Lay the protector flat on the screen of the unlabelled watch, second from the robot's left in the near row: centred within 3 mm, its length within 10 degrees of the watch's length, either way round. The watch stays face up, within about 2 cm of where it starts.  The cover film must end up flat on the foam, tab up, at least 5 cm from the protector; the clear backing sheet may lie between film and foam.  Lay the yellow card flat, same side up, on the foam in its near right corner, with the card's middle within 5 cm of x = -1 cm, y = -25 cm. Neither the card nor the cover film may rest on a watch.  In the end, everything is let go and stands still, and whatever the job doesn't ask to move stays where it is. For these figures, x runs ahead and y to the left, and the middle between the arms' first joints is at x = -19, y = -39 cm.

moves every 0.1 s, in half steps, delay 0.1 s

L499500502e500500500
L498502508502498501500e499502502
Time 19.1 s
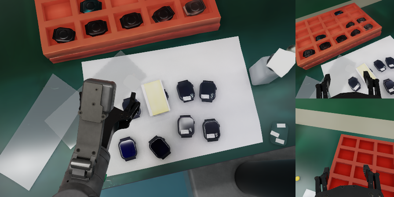C578 R653641376459558570587502549073e681633256 L482642285512557581599502483073e533616178

L496502515504494501500e501502502
L494504523506492500500e501504504
L494506529506490500500e500506506
L490508535509488498500e502508509
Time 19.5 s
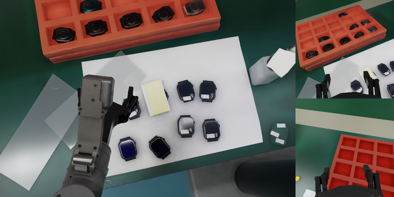C578 R653641376459558570587502549073e681633256 L481642288509555583599503487073e533616179

L491508541509486498500e502510509
L488510542509484498500e502510509
L492512543511482497500e504510509
L492514545511480497500e506512510
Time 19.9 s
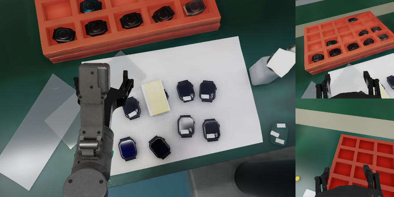C578 R653641376459558570587502549073e681633256 L478644296498549587600503501073e534618180

L490518543509478496500e505512512
L491520541507476496500e505512514
L494524538506476493500e505512514
L498526537507474491500e505514514
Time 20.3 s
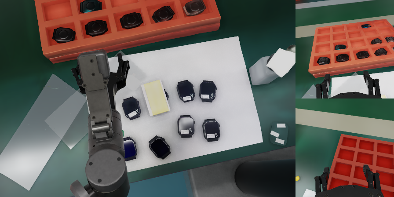C578 R653641376459558570587502549073e681633256 L474648305483544588598501519073e535620183

L500532531504472493500e505514514
L505536526500474492500e506514514
L509536521501474490500e504514516
L512538518499474489500e504512516
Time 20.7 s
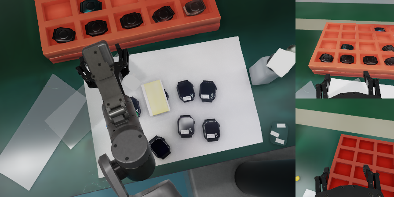C578 R653641376459558570587502549073e681633256 L473655310467544584592495539073e536623185

L518544511494474490500e504512516
L523544506492474490500e506512516
L529544502492476490500e506512514
L532542498490478491500e506510514
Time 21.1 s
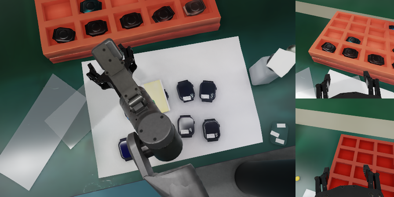C578 R653641376459558570587502549073e681633256 L475662311455549575583492555073e536625188

L535542493490480491500e505510514
L538540490490482491500e505508512
L537538485488482492500e505508512
L537534485488484492500e505510514
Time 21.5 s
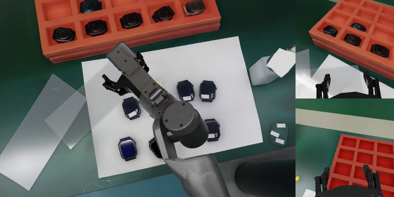C578 R653641376459558570587502549073e681633256 L481672307446558561571493570073e537627191

L537530485488488492500e503508511
L535528485487490494500e504506509
L533522484489490495500e504506509
L528518487491492495500e502504507
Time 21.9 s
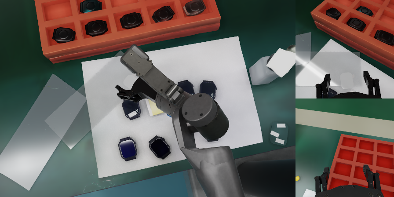C578 R653641376459558570587502549073e681633256 L487678304443565550564497577073e538628193

L522512489492494498500e502504507
L516508494494496498500e501502504
L511506497e501502502
L506502502e502500501
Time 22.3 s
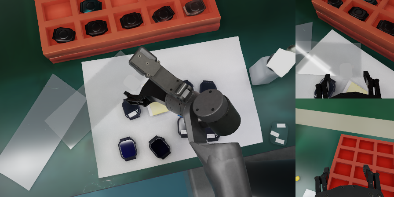C578 R653641376459558570587502549073e681633256 L492681301442569543560500580073e538629194

hold
hold
hold
hold
L498504499500500500472
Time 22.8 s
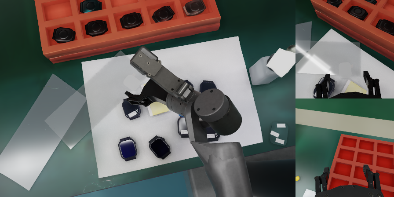C578 R653641376459558570587502549073e681633256 L492681301442570543560500580073e538629194

L496506501500500500472
L495506503500500500482
L493504504
L493506502
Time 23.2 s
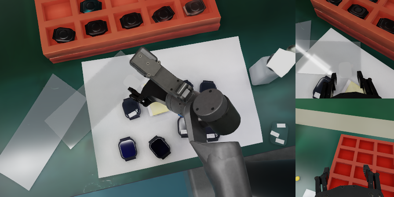C578 R653641376459558570587502549073e681633256 L492682301443570543560500580046e538629194

L493506502
L491506502
L491504504502498501500
L491504502
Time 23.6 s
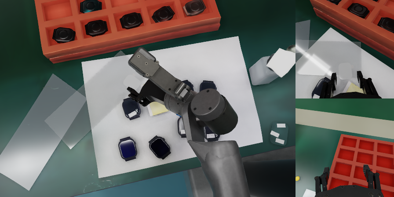C578 R653641376459558570587502549073e681633256 L491684302443570543560500580045e538630195

L493504502
L493506502
L493506504
L491506504
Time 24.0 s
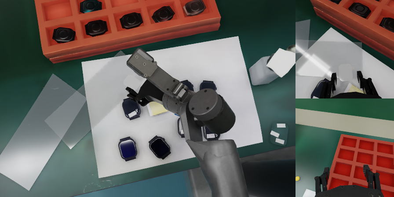C578 R653641376459558570587502549073e681633256 L490685302442570543559500580045e538630195

L491504502
L491504502499498502500
L493504502
L497504503
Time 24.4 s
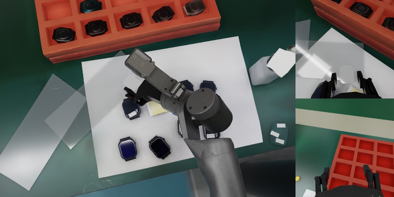C578 R653641376459558570587502549073e681633256 L489686302442569542559500581045e537630196

L500506500
L500508500
L500508500
L500506500
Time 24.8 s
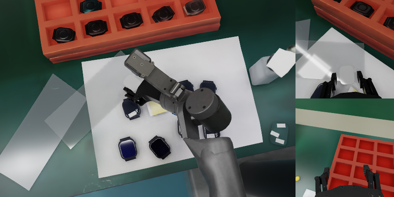C578 R653641376459558570587502549073e681633256 L489687302441569542559500581045e537630197

L501504502
L501504502
L501504502
L500504500
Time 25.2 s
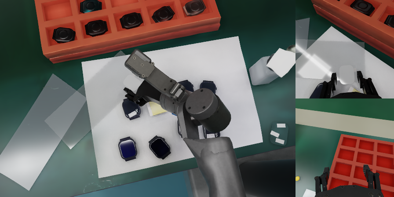C578 R653641376459558570587502549073e681633256 L489688302441569542559501581045e537631197

L500504500
L500504500
L500504500
L500504500
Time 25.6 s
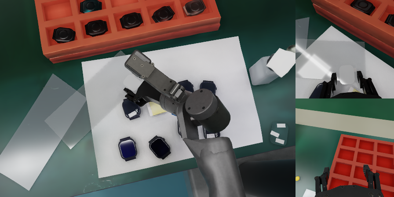C578 R653641376459558570587502549073e681633256 L489689302441569542559500581045e537631197

L500506500
L500500500
hold
hold
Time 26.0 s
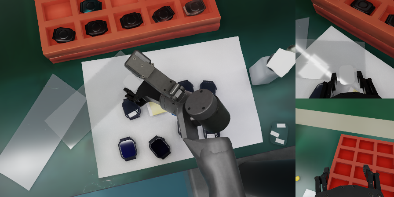C578 R653641376459558570587502549073e681633256 L489689303441569542559500581045e537631197

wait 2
L500500500500500500495
L500500500500500500495
L500500500500500500492
L500500500500500500492
L500500500500500500492
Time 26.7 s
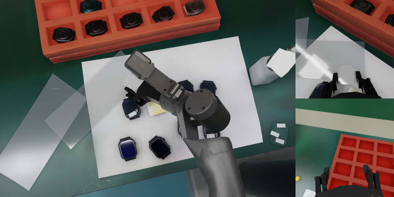C578 R653641376459558570587502549073e681633256 L489689303442569542559500581038e537631197

L500500500500500500492
L498500499500500500492
L498500499500500500492
L500500500500500500495
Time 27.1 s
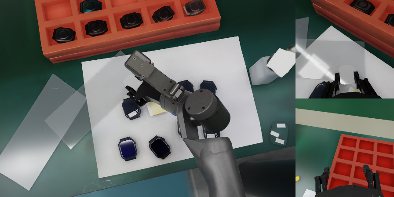C578 R653641376459558570587502549073e681633256 L489689303442569542559500581031e537631197

L500500500500500500495
L498490499500500500506
L500480500
L508464477
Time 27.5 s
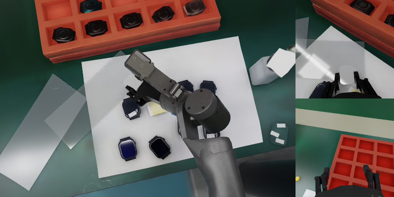C578 R653641376459558570587502549073e681633256 L489689302442570542559500581031e537631197

L520454456
L527452441
L527454441
L516474465
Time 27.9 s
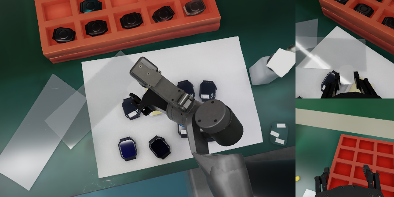C578 R653641376459558570587502549073e681633256 L493679294442569542559500581031e539626189

L506492487
hold
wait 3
L502502492e505494491
L510512472500502500500e512478470
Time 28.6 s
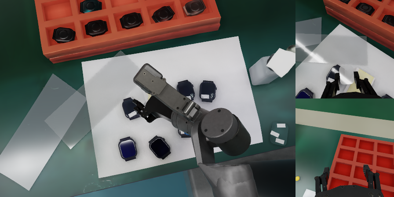C578 R653641376459558570587502549073e681633256 L494677291442569542559500581031e541622184

L524524444501506498500e522452444
L535530418501510498500e531426426
L542526402498512499500e535406418
L546518394496514499500e535392425
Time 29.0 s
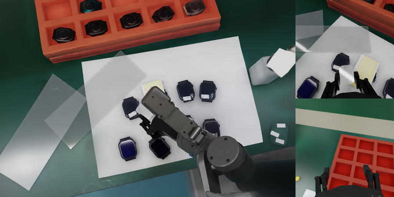C578 R653641376459558570587502549073e681633256 L499681280444568547563499577031e545612174

L549506399496518499500e533386434
L545498411496518499500e526392449
L538494430496514499500e520412466
L525496455496510499500e511444482
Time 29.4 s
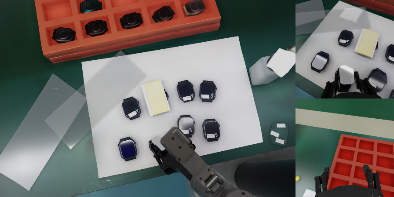C578 R653641376459558570587502549073e681633256 L508681263450569553573499569031e551592162

L510498480e504476493
L501498496
hold
hold
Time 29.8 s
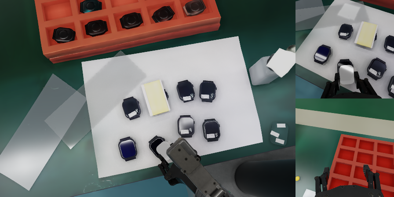C578 R653641376459558570587502549073e681633256 L510681259452570554575500567031e552586160

hold
L497504503
L495508505
L492510506
L492510506
L492508506e479508502
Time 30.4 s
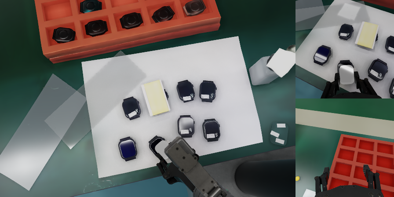C578 R653641376459558570587502549073e681633256 L509682259452570554575500567031e552588160

L495508505500502500500e477506502
L496508505
L496508505
L494506507
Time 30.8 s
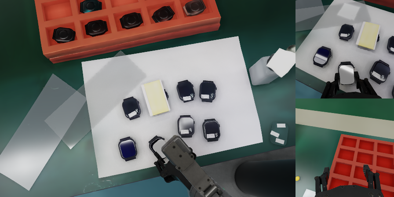C578 R653641376459558570587502549073e681633256 L508683260453570554575500566031e549589161

L495506505
L495508505500502500500
L497510503
L498510501
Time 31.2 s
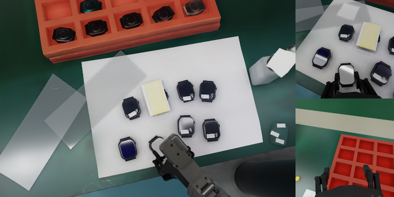C578 R653641376459558570587502549073e681633256 L507684261453570554575500566031e548590161

L499510502
L499510502
L501506502
L502504501
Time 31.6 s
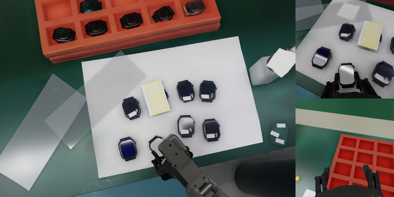C578 R653641376459558570587502549073e681633256 L507686261453570554575500566031e548592161

hold
hold
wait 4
L499500502500500500514
L499500502500500500511
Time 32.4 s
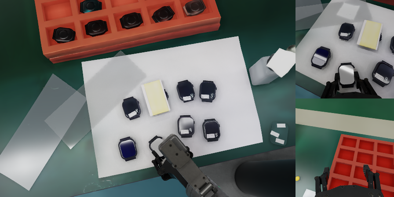C578 R653641376459558570587502549073e681633256 L507686261453570554576500566033e548592161

L500500500500500500507
hold
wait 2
L501488498
L501476498
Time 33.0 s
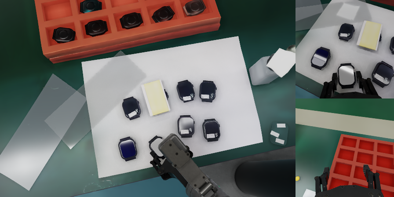C578 R653641376459558570587502549073e681633256 L507686261453570554576500565042e547591161

L499480502498516501472
L497490503496532501472
L496494501493540502482
L494494500493540502500
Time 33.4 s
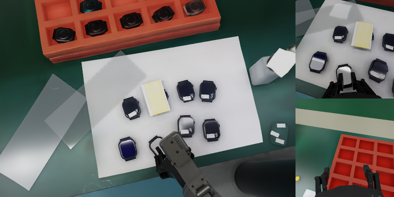C578 R653641376459558570587502549073e681633256 L508683262462571560585500553016e541586160

L494496500493538502500
L494498498493538502500e460474503
L494498498491538502500e468478504
L490496499493536504500
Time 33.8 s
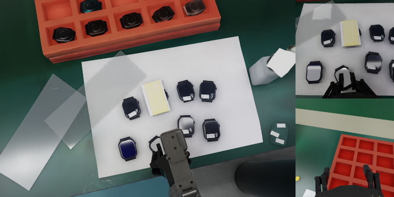C578 R653641376459558570587502549073e681633256 L508683263480573565596502527015e530580161

L491494502493538502500
L494496500493538502500
L492496500493538502500e481498507
L494498500493540502500e493510504
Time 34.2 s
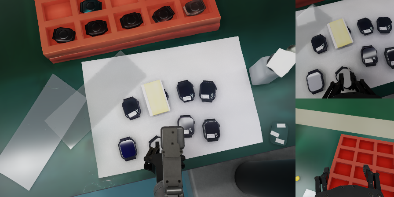C578 R653641376459558570587502549073e681633256 L508682263495576565600504503015e521576163

L488494507495536503500
L490494508495536503500
L493494504495538503500e471510515
L493496502493538502500e480518513
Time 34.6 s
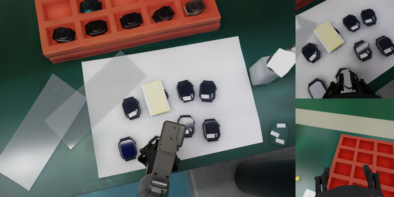C578 R653641376459558570587502549073e681633256 L508681263516579559595503470015e515576166

L489494509496536501500
L491494510495538503500
L492496506495538503500e471520523
L495494505496538501500e480528521
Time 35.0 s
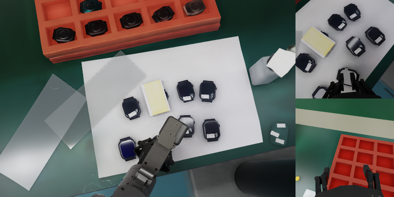C578 R653641376459558570587502549073e681633256 L508681263531582548583501444015e508578170

L490492512498536501500
L491494510497538503500
L492496506498522501500e480510519
L495498505500506500500e501514502
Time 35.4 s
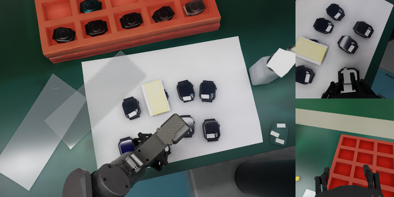C578 R653641376459558570587502549073e681633256 L508680264541584536566500425015e502580175

L496498505
hold
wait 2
L505504505
L509510507
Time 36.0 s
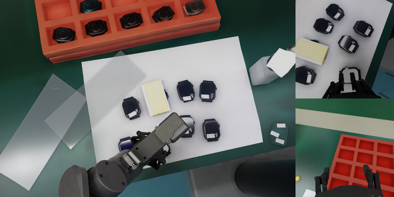C578 R653641376459558570587502549073e681633256 L507680265542584536565500424015e502582176

L509512507
L509510507e508520500
L507510506e511522499
L508508508
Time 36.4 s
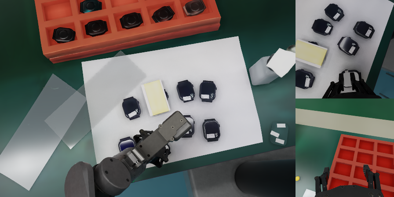C578 R653641376459558570587502549073e681633256 L509682266542584535565500424015e502584176

L507508506
L505506504
L503506503
L503506503
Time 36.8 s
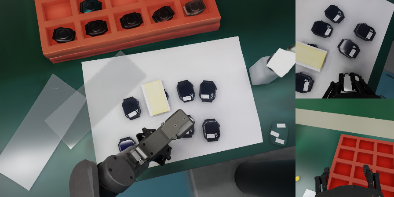C578 R653641376459558570587502549073e681633256 L510684267542584536565500424015e502586177

L505506504
L505506504
L505506505
L503506503
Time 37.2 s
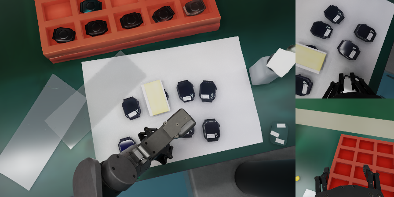C578 R653641376459558570587502549073e681633256 L511685267542584536565500424015e502587177

L499506502
L500508500
L500508500
L500508500
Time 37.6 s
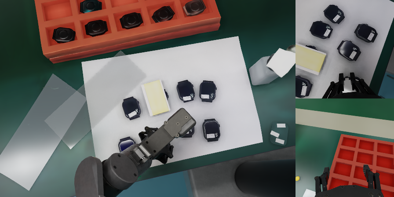C578 R653641376459558570587502549073e681633256 L511686268542584536565500424015e501587178

L498506501
hold
hold
hold
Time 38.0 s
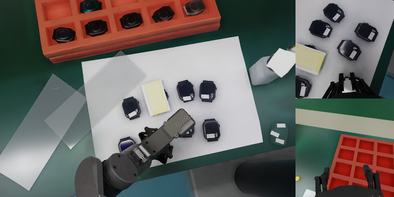C578 R653641376459558570587502549073e681633256 L511687268542584536565500424015e501588178

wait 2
L500502500
L500502500500500500495
L500500500500500500495
L500500500500500500495
L500500500500500500495
L500500500500500500495
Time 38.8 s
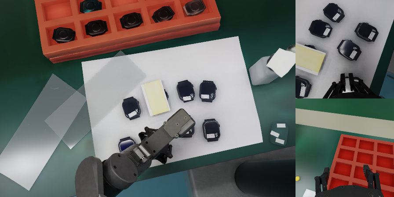C578 R653641376459558570587502549073e681633256 L511687268542584536565500424009e501588178

L500500500500500500495
L500500500500500500495
L500500500500500500495
L500492500500500500506
L500484500
L502460530
